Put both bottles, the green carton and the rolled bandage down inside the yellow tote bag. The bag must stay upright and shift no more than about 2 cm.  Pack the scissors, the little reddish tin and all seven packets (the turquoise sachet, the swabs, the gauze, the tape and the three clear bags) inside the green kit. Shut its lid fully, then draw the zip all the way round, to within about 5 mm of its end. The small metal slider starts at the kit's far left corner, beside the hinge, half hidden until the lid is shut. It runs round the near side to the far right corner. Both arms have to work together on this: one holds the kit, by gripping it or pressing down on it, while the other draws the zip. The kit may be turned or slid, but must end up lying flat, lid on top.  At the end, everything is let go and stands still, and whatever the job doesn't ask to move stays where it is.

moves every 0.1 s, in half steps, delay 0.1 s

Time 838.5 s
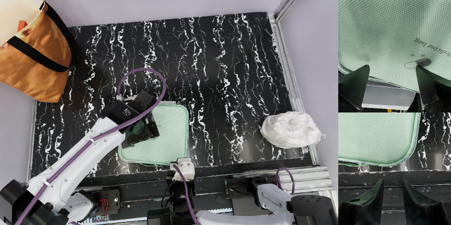C577 R506667238495571570600500507030 L474667266498600501594502533075

L460580478484506523500
R497506506 L460580478484506523500
R497512514 L460580478484506523500
R494514518 L460580478484506523500
R493514513 L460580478484506524500
R487510509 L460580478484506524500
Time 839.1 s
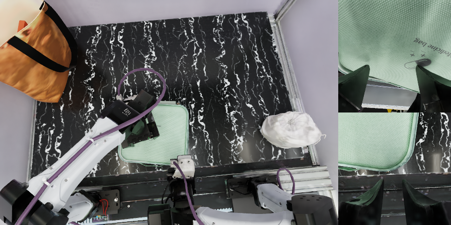C577 R507668241496571570600498507030 L474667266498600501594502533075

R485512509498496504500 L460580478484506524500
R487514513 L460580478484506524500
R486514515 L460580478484506523500
R485512511497498506500 L460580478484506523500
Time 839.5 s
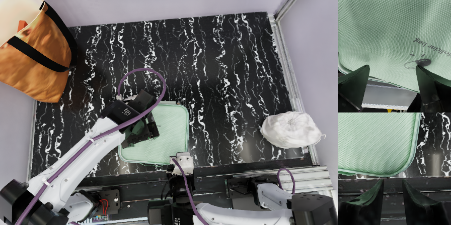C577 R507670243496572570600498507030 L474667266498600501594502533075

R483506504497498506500 L460580478484506524500
R486504499497498506500 L460580478484506524500
R488504497497500506500 L460580478484506524500
R488504497497500506500 L460580478484506524500
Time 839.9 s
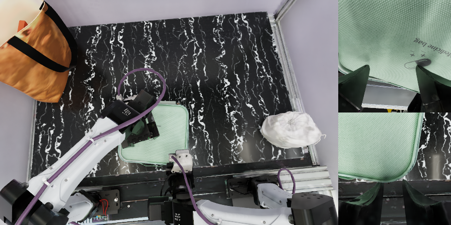C577 R507671244496572570600498508030 L474667266498600501594502533075

R490504497497500506478 L460580478484506524500
R492502497497500506478 L460580478484506524500
R494502497498500504485 L460580478484506524500
R496500498 L460580478484506524500
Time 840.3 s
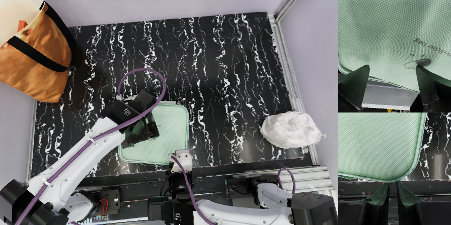C577 R506671244494572569600500508011 L474667266498600501594502533075

R496500498 L460580478484506524500
L460580478484506524500
L460580478484506523500
L460580478484506524500
L460580478484506524500
L460580478484506524500
L460580478486506525500
L460580478484506524500
L460580478484506524500
L460580478484506524500
R498500498500486498500 L460580478486506525500
R498500496501472494500 L460580478484506524500
R501500494499458492500 L460580478484506524500
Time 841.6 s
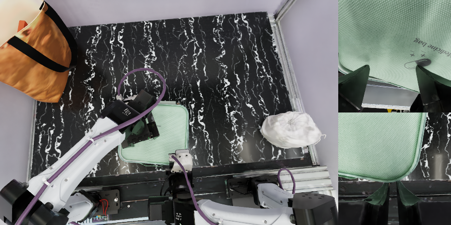C577 R506671244493572569599500510011 L474667266498600501594502533075

R501500494499450490500 L460580478484506524500
R507500495499446492500 L460580478484506524500
R510500497501442492500 L460580478486506525500
R512500499501440492500 L460580478486506525500
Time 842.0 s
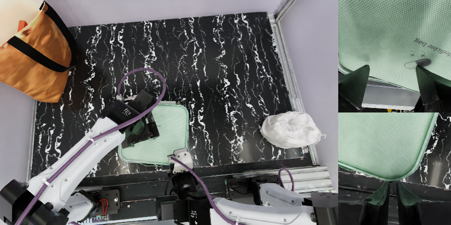C577 R507671244480573566596500529011 L474667266498600501594502533075

R510500499501440492500 L460580478484506524500
R508500497503438490500 L460580478484506524500
R505502494503438492500 L460580478484506524500
R505502494503436492500 L460580478486506525500
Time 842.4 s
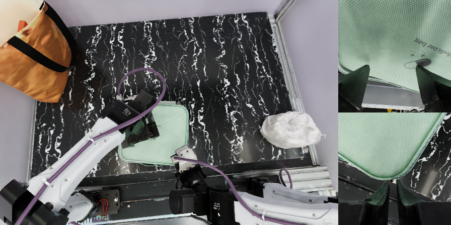C577 R511671245468573560588499548011 L474667266498600501594502533075

R509504495501436492500 L460580478486506525500
R511504495501434492500 L460580478486506525500
R511504493501434492500 L460580478484506524500
R509504493503434492500 L460580478484506524500
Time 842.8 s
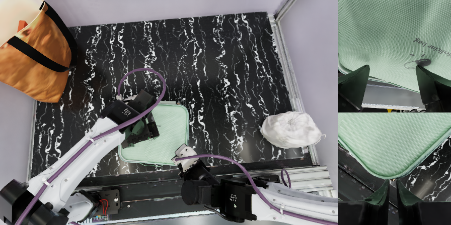C577 R512671246452573549571500570012 L474667266498600501594502533075

R509504493503434494500 L460580478484506524500
R506504497502434496500 L460580478484506524500
R506502499502434498500 L460580478486506525500
R506500505502438498500 L458580478486506525500
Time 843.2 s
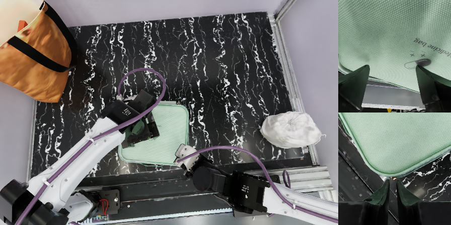C577 R514671247442573536553501585011 L474667266498600501594501533075

R501498506504440500500 L458580478486506525500
R499498506504438500500 L458580478486506525500
R499498508506440501500 L458580478486506525500
R496498516504442500500 L458580478486506525500
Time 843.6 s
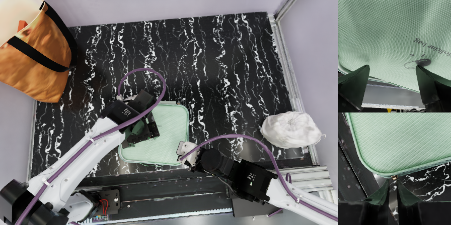C577 R516671251434572520530500595011 L475667266499600500594501533075

R498498524506446501500 L456580478485508527500
R498496542504460498500 L456580478485508527500
R499496552504474498500 L456580478485508527500
R499496554502484496500 L456580478485506527500
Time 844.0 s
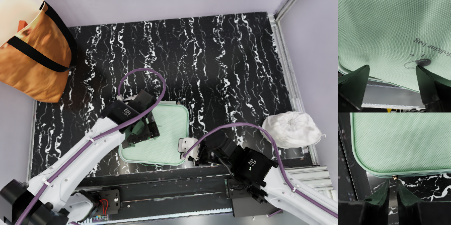C577 R516671256430571507510500599011 L475667266499600501594501533075

R498496556504490498500 L456580478485506527500
R500496560504496498500 L456580478485508527500
R500496562 L456580478485508527500
R502496564 L456580478485508527500
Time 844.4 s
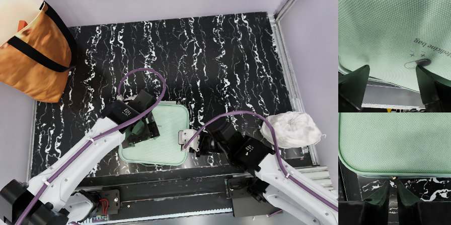C577 R517671262430571502504501600011 L475667266499600500594501533075

R501496566 L456580478485506527500
R501496566504504496500 L456580478485506527500
R503496569504504496500 L456580478485506527500
R503496571504504496500 L456580478485508527500
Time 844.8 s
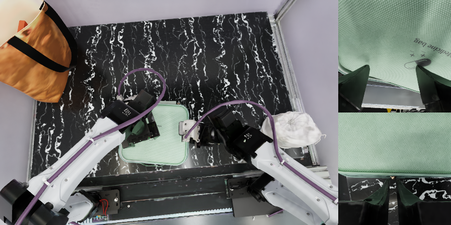C577 R517671269430571501503501600011 L475667266499600501594501533075

R503496575504506496500 L456580478485506527500
R505496575504506496500 L456580478485506527500
R505496575504506496500 L456580478485506527500
R508500565504498496500 L456580478485508527500
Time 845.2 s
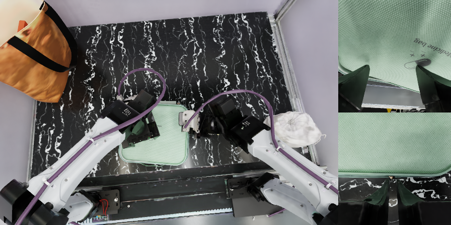C577 R518671276430572501503501600012 L475667266499600501594501533075

R509502555504490496500 L456580478485508527500
R512502545502476496500 L456580478485506527500
R514504542500466496500 L456580478485506527500
R511502547500460496500 L456580478485506527500
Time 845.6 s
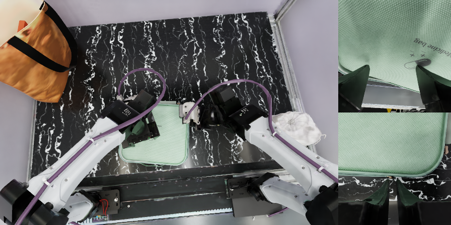C577 R518671283430572497497501600011 L475667266499600501594501533075

R509500549502458498500 L456580478485508527500
R504500545502468498500 L456580478485506527500
R500498538502478498500 L456580478485506527500
R497498534504486500500 L456580478485508527500
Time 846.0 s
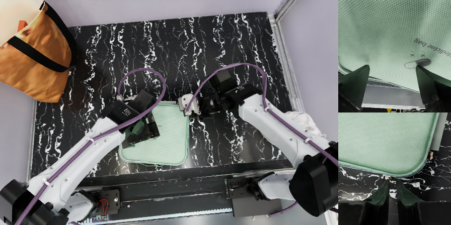C577 R518671290432572486480501598011 L475667266499600501594501533075

R495498532504492500500 L456580478485508527500
R493498531504494502500 L456580478485506527500
R491496533 L456580478485506527500
R488496537 L456580478485506527500
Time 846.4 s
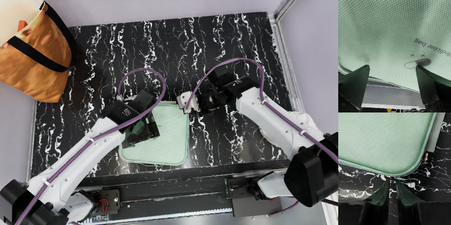C577 R518671292434573483475500597011 L475667266499600501594501533075

R486496539 L456580478485508527500
R487496535504498504500 L456580478485508527500
R489496531504500504500 L456580478485506527500
R489496527504500504500 L456580478485506527500
